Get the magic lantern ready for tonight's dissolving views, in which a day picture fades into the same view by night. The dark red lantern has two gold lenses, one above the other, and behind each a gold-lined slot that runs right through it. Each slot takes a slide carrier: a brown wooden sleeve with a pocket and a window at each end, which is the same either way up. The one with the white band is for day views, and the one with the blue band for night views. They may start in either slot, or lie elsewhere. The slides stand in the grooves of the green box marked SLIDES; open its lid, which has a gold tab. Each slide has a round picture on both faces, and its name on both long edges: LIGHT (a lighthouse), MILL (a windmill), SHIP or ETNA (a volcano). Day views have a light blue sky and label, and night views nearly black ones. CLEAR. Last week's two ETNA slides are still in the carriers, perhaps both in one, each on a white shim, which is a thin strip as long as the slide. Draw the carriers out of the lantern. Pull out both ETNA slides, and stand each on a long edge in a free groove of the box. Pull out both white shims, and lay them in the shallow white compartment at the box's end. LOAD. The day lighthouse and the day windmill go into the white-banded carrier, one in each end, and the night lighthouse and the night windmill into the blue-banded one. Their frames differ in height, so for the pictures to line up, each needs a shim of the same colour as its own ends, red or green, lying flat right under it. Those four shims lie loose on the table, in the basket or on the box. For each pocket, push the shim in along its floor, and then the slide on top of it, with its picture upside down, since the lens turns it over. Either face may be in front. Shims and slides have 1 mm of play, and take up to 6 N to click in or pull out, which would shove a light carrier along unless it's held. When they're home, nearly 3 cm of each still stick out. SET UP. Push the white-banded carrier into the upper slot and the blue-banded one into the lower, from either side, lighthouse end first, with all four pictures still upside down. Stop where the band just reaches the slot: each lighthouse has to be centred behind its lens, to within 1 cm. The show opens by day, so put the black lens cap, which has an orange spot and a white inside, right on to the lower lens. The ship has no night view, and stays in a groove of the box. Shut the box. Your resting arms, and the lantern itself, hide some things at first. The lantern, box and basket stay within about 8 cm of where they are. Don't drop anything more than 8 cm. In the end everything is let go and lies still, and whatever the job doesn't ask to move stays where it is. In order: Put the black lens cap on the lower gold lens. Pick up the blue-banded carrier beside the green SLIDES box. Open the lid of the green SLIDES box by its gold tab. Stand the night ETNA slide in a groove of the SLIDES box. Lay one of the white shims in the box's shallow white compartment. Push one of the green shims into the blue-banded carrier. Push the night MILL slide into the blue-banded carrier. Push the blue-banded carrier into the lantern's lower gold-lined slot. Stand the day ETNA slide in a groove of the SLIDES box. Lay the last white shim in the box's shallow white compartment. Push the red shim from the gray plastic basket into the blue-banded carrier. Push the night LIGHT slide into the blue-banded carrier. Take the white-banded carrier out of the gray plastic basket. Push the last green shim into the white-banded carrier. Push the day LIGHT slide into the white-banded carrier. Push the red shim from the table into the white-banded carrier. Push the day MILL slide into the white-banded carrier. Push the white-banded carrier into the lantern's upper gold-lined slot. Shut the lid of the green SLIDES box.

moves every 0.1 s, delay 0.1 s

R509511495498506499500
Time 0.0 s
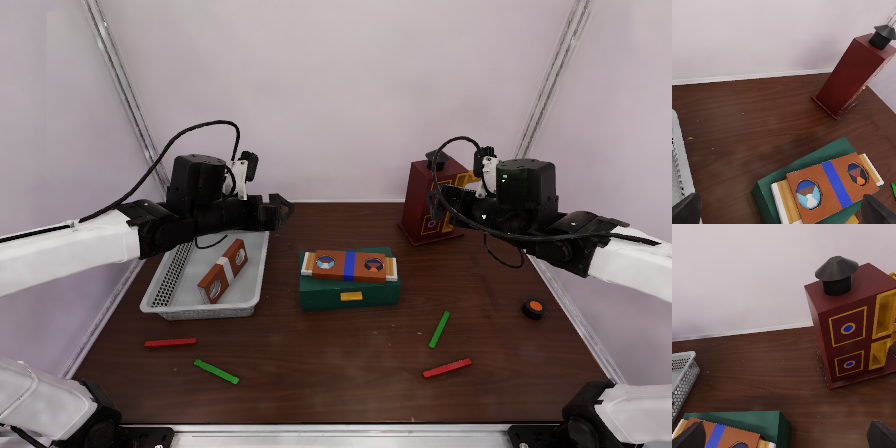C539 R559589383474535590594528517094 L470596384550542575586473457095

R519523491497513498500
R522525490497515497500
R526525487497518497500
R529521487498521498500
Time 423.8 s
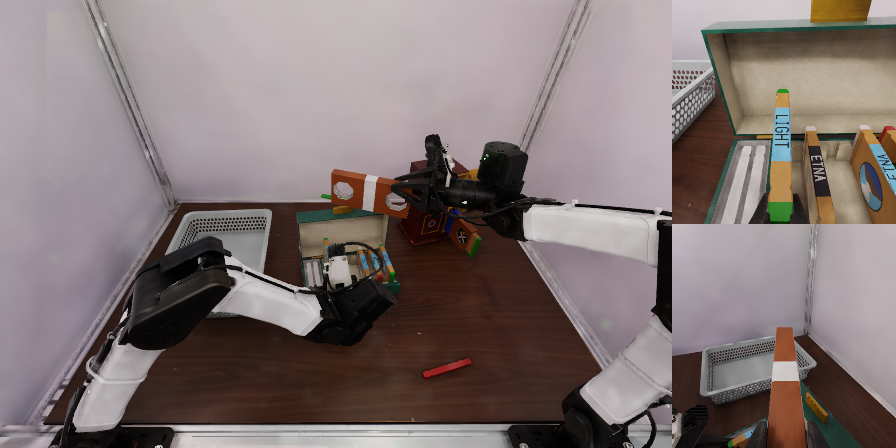C539 R531583388406505532532497595021 L499637379481522596598504519012

L503503500
L502502500
L501502500
L501501500
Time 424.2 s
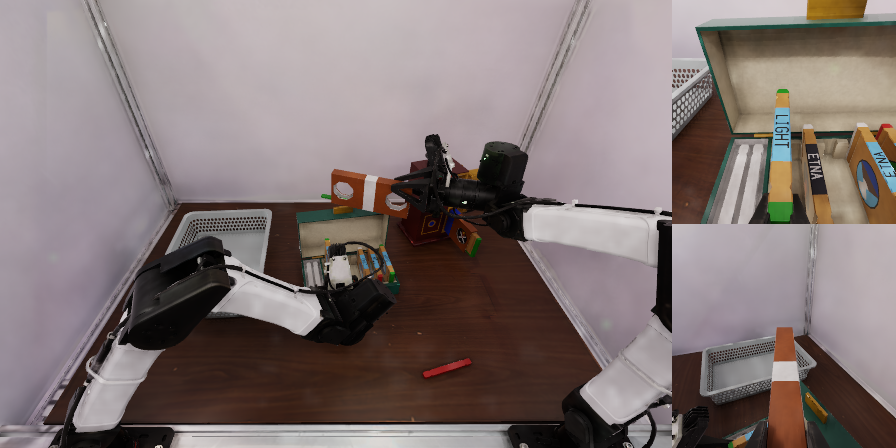C539 R531583388406505532532497595021 L499638379482523596598504517012

hold
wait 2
L501485500499502501490
L501470499498505504490
L502465499498505504490
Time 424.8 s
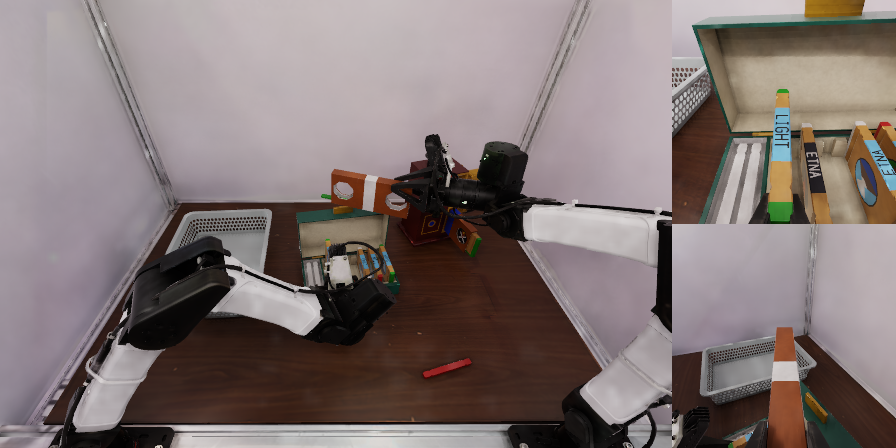C539 R531583388406505532532497595021 L500636378483524596599505516012

L499461491501510500490
L496467484503515497490
L494478477503521498490
L498481476504525498490
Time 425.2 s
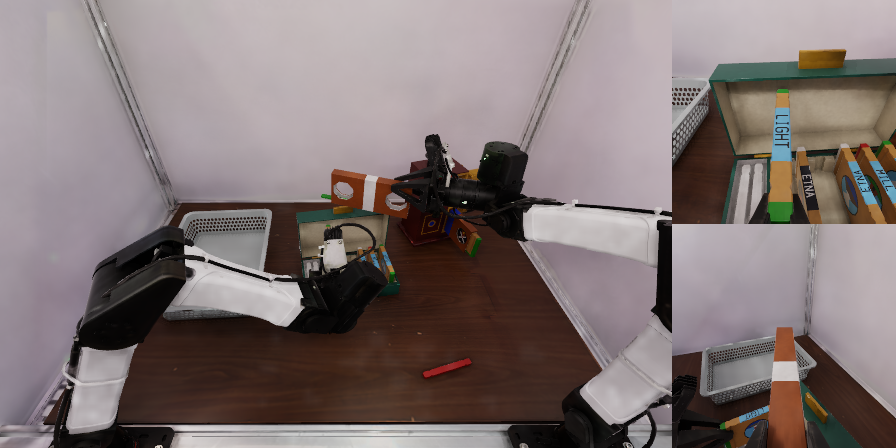C539 R531583388406505532532497595021 L496624376493524597600502507012

L505480476504529497490
L507479477505531497490
L504478480505531497490
L502477483505531497490
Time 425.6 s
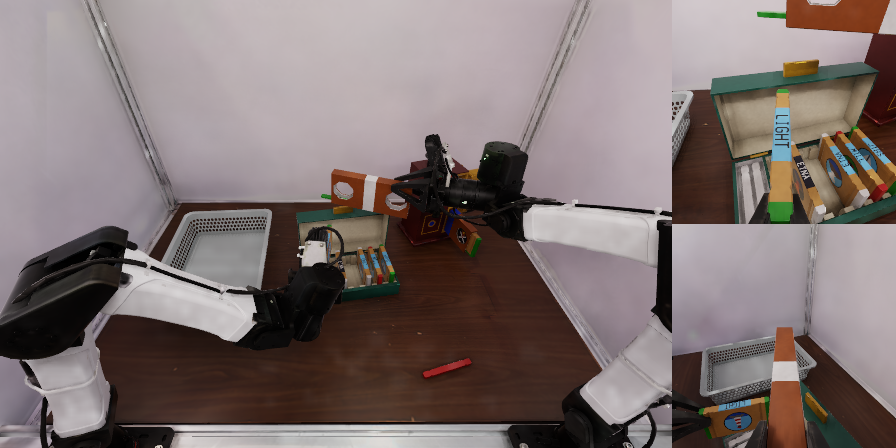C539 R531583388406505532532497595021 L495618369519522596598499481012

L499478485505532497490
L494479489505532498490
L491481492505532499490
L492481491506533499490
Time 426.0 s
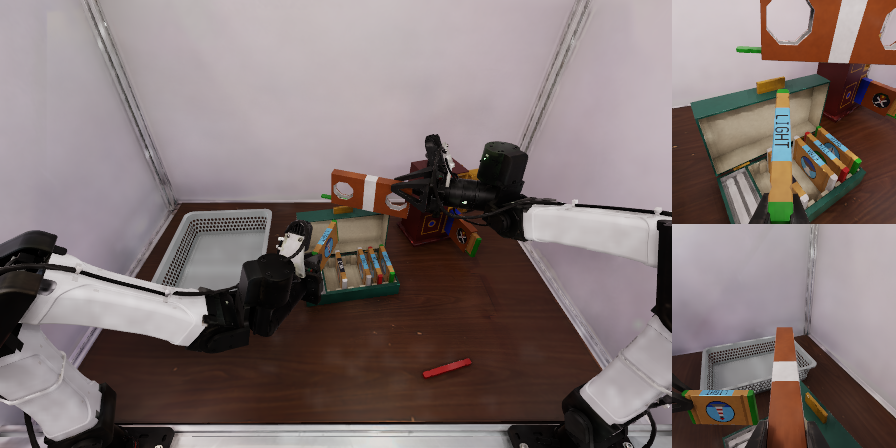C539 R531583388406505532532497595021 L491610366544518588590497456012

L493483491506534499490
L493487490505535499490
R510507492499494496490 L494491491505536500490
R521515485498488491490 L495496490505537501490
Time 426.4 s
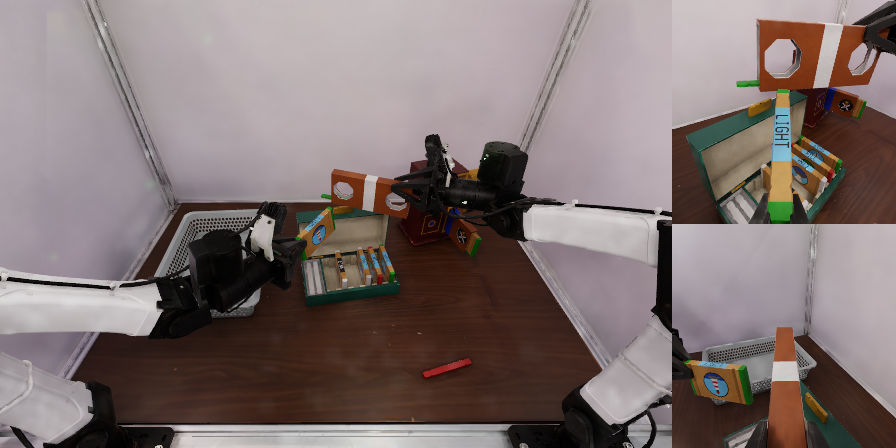C539 R531583388405505532532497595021 L484601367564512576577495436012

R530522478497482488490 L498503490504538502490
R533525471496477486490 L499508490504538502490
R530522466497473486490 L502511492504539501490
R528520462497471486490 L504512495504539500490
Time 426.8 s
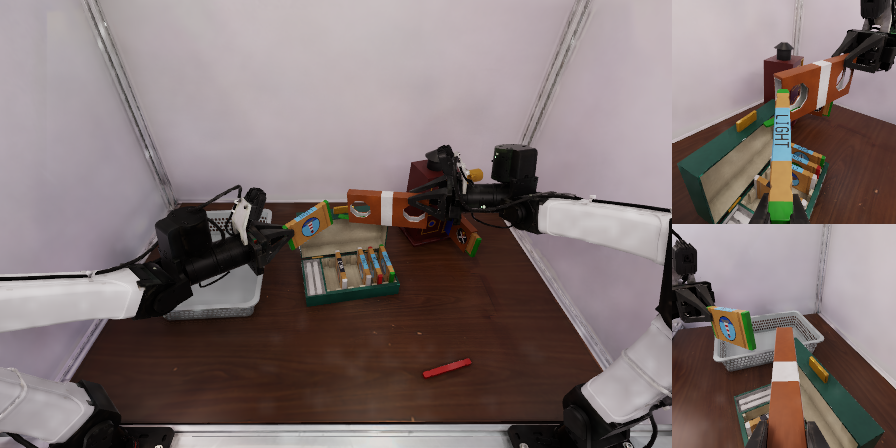C539 R542590384404519521520496598021 L479599370582511556557496418012

R518518468495477491490 L507513501505539499490
R510522472492482495490 L507507504507539497490
R505518475490487499490 L509504506510538496490
R500507480492491502490 L509506507511538495490
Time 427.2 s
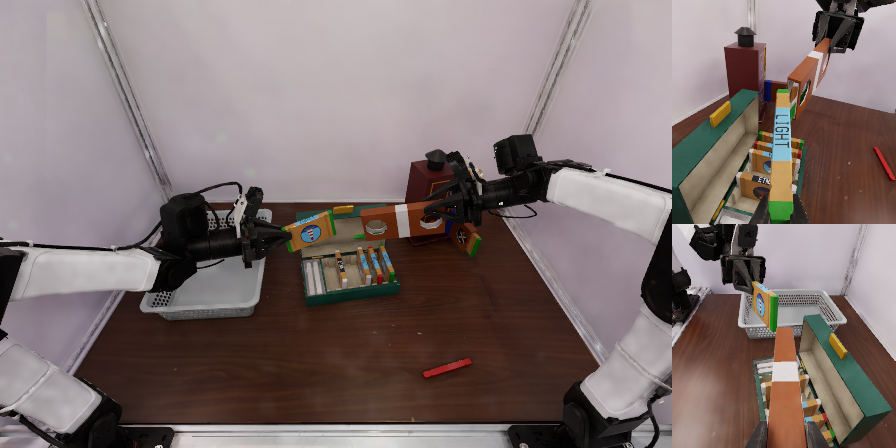C539 R547595380405530507505494600021 L479604375595511530531494405012

R498497486495493504490 L516507502510530496490
R497494491496494505490 L519508497508522497490
R497492493496495506490 L520508492507515497490
R497493495496496505490 L518506494506511497490
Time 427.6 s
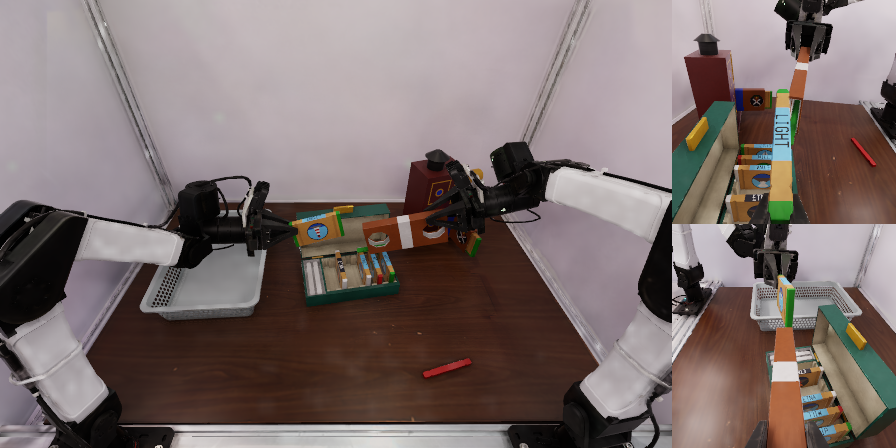C539 R547595377405531503502496600021 L483605378599507512512498401012

R498496496496497504490 L516508495505509498490
R499497497497498503490 L513511496503507499490
R499498498 L511512496502505499490
L511513496502505500490
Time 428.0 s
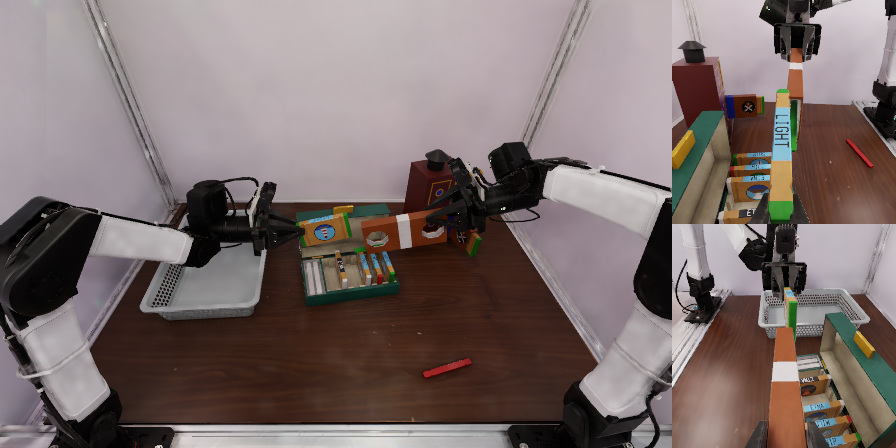C539 R546594376404527499499499600021 L486605377600506508508500400012

L512515496501505500490
L512516497501504500490
L509514498501504500490
L507513499501503500490
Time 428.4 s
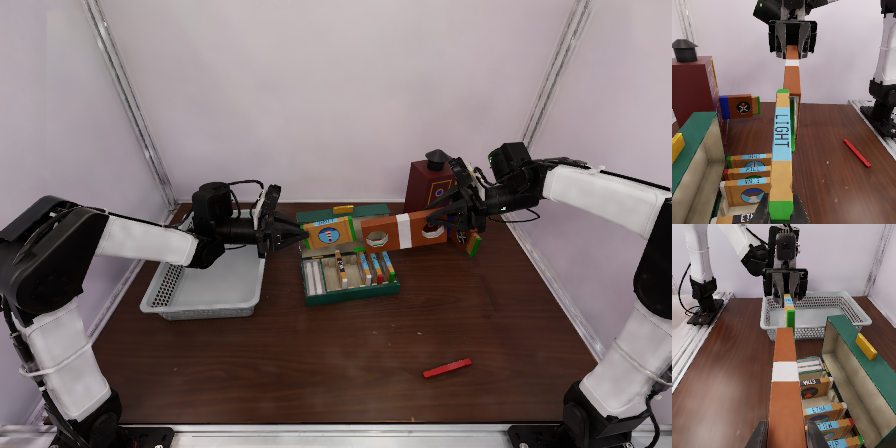C539 R546594376404526499499499600021 L489607376600506505505500400012

L505510500502503500490
L504510500
L504510500
L504511499
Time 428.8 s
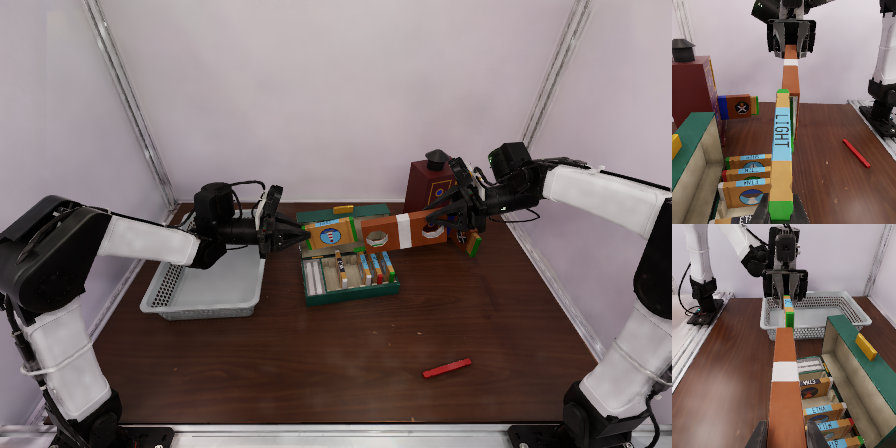C539 R546594376404526499499499600021 L489607377600506505505500400012

L503510498
L503505497
L501500497
L500498498
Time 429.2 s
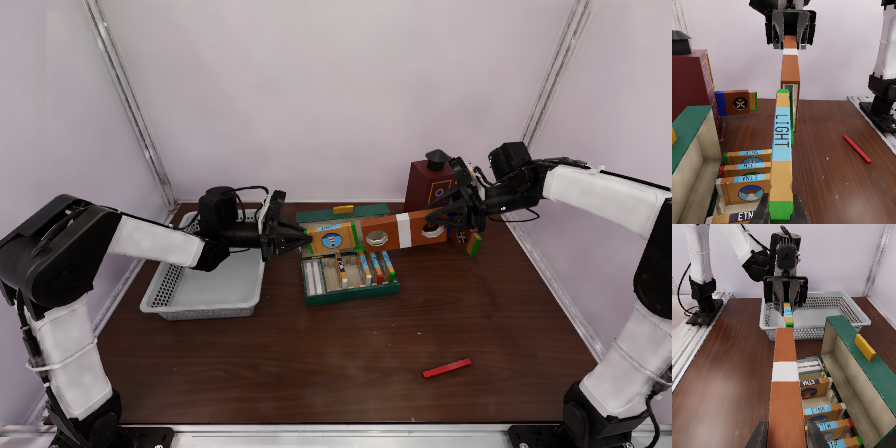C539 R546594376404526499499499600021 L490610376600506504504501400012

hold
hold
hold
hold
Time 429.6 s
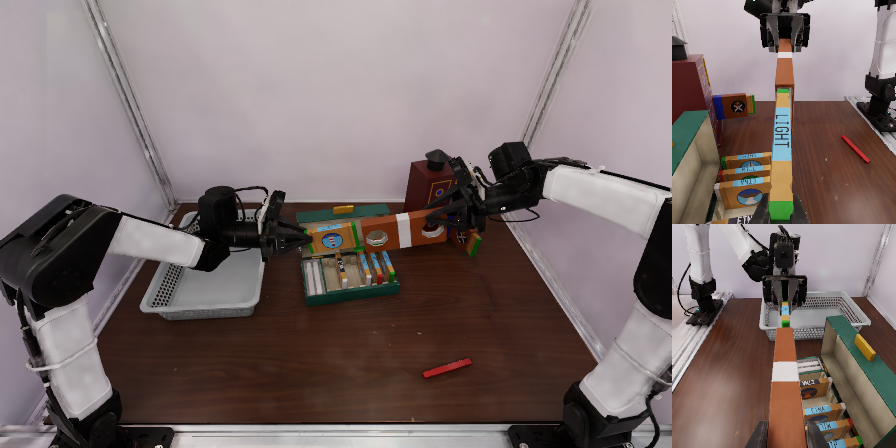C539 R546594376404526499499499600021 L490609376600506502502502400012

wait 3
R500499501 L503500501
R499496502 L506500501
R498495503500500499490 L507499501
R498495503 L506500500
R499495503 L504501501
R499495503 L502501502
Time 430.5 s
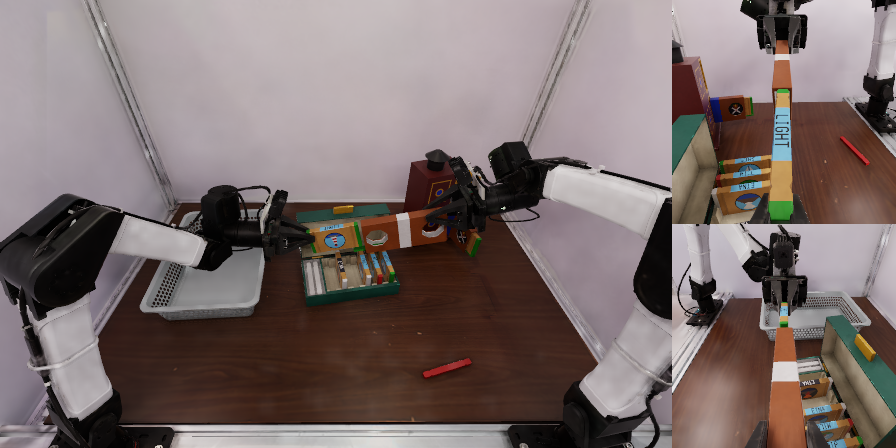C539 R546593376404526499499499600021 L491609376600505501501503400012

R499496503 L501501502498498500490
R499494503 L501501502498498500490
R499494503 L501501502
R499498502 L501501502
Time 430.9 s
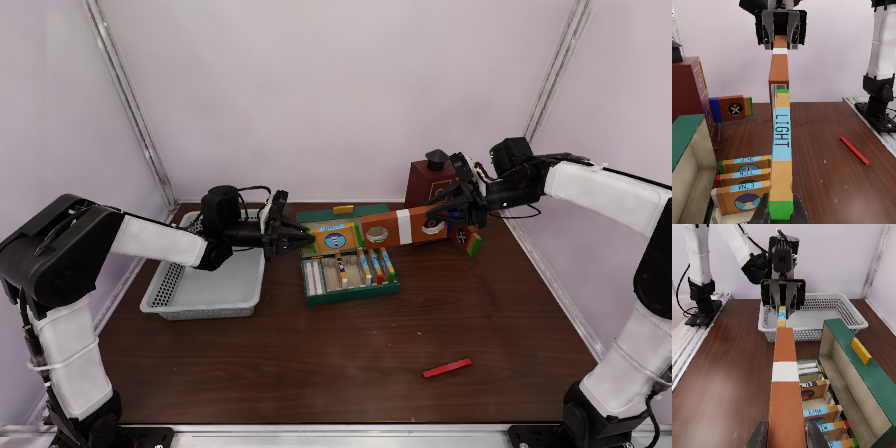C539 R546591377404527500499498600021 L491609376600505501501503400012

hold
R498502500
R498502500
R498502500
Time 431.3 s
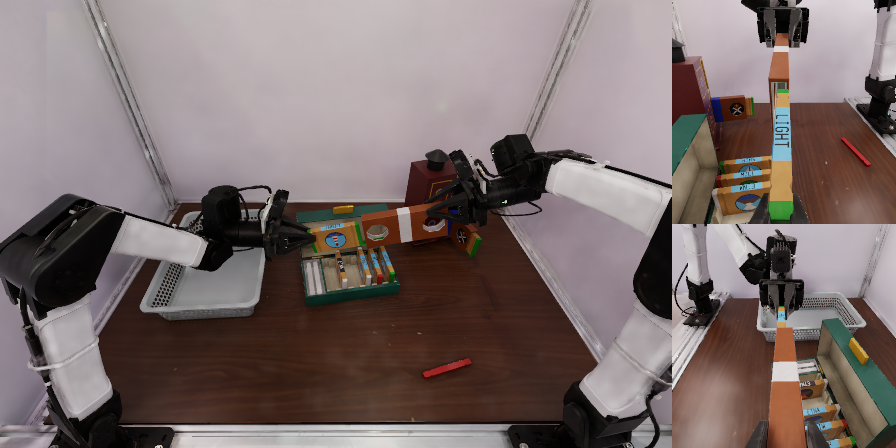C539 R546591377404528500500498600021 L492609376600505502502502400012

R498502500
hold
hold
hold
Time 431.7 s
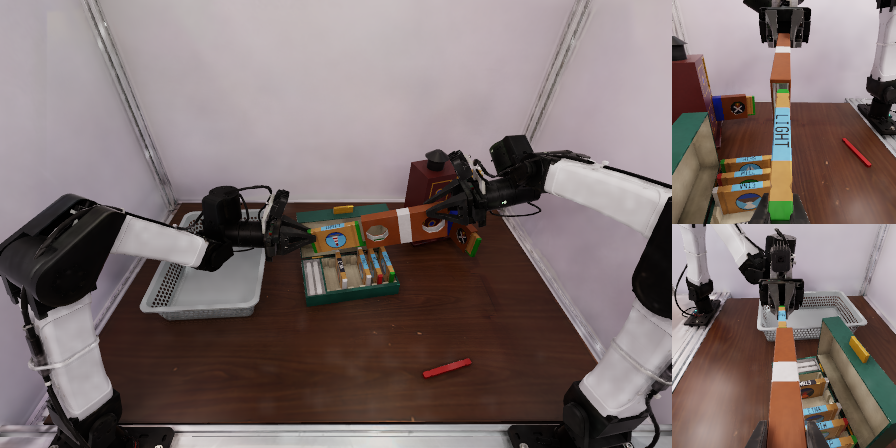C539 R546591377404528500500499600021 L492609376600505503503501400012

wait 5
L502500500
L505500500
L507499500
L509499501500499500490
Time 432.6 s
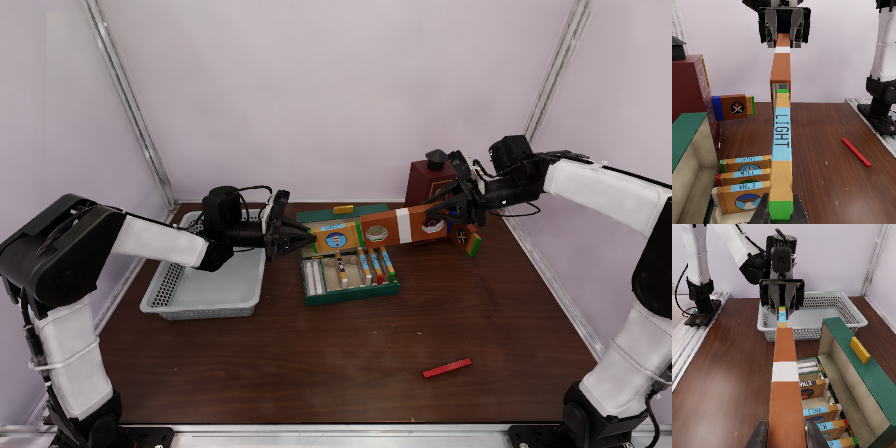C539 R546591377404528500500499600021 L492609376600505503503501400012

L510498501
L510497501
L509497501
L509497502
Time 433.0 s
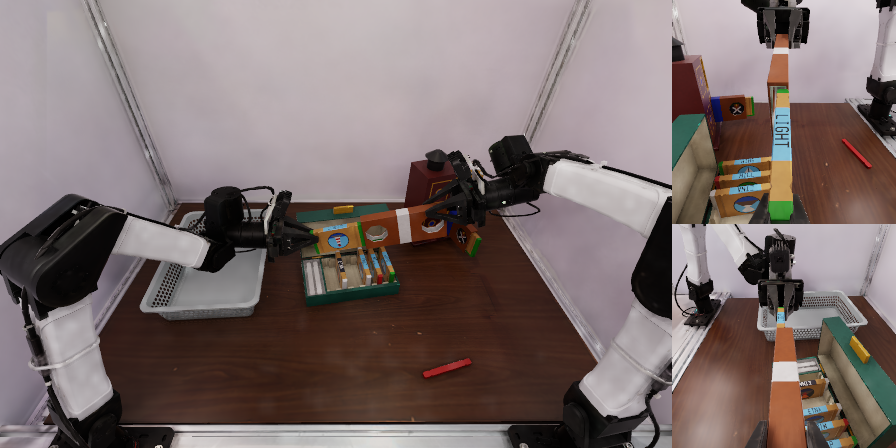C539 R546591377404528500500499600021 L493609376600505503503501400012

L508497501
L508497501
L508497501
L508497501
R499499498 L508497501
R498499498 L507497500
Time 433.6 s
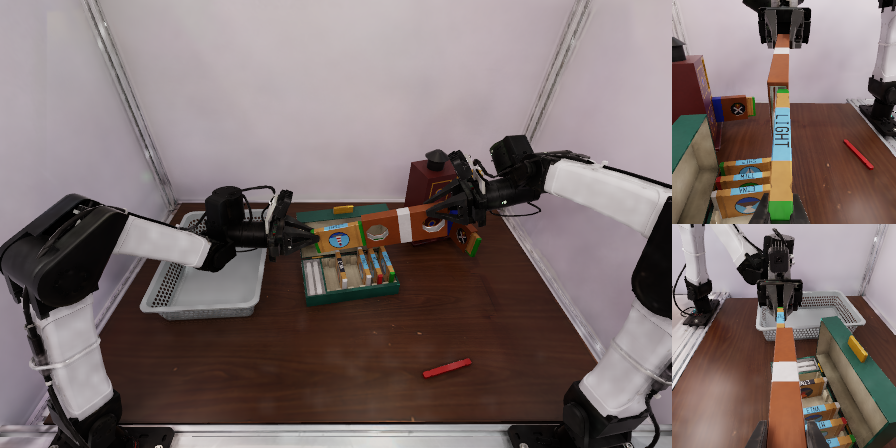C539 R547591378404528501500499600021 L494609376600505503503501400012

R498499498 L507497500
R498499498 L502499498500501499490
R498499498 L497501497500502499490
R498499498 L491500498499503500490
R498499498 L484499499498503500490
R498499498 L485499499498503500490
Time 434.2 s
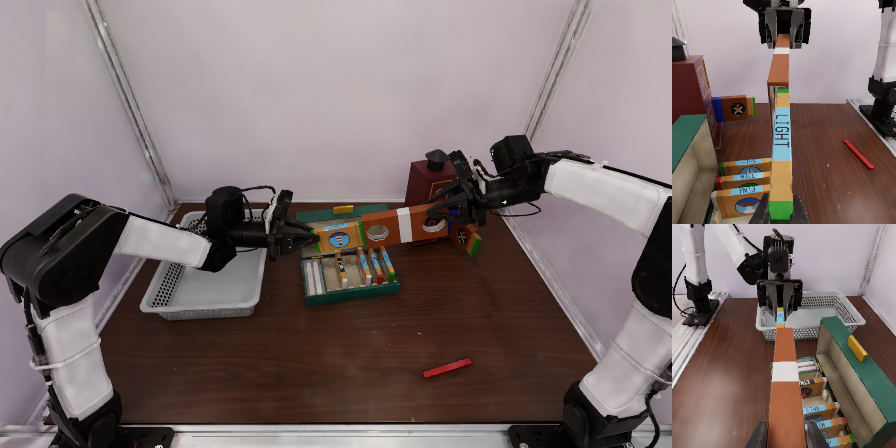C539 R546591378404528501500499600021 L493609376600505503503501400012

R499499498 L485496499499503500490
L485494501
R503499501 L484492502
R503499501 L484490503
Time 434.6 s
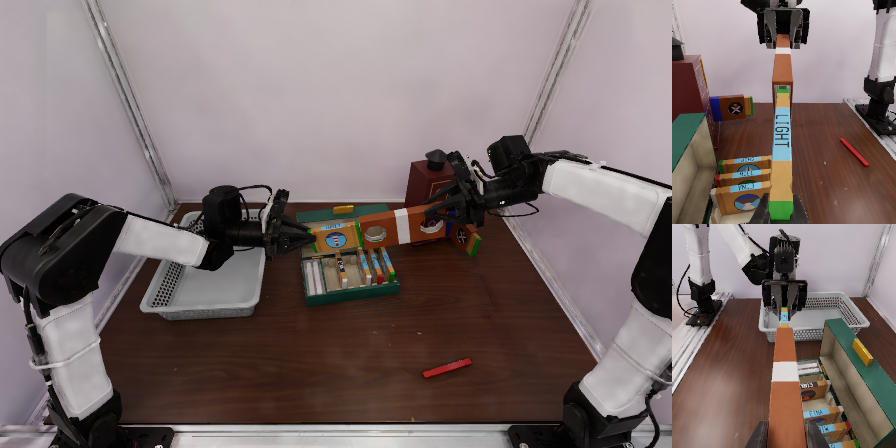C539 R545591377404527499499499600021 L491609377600505501501500400012

R503500501 L487490502
R503500501 L492490501
L497491500
L500492500
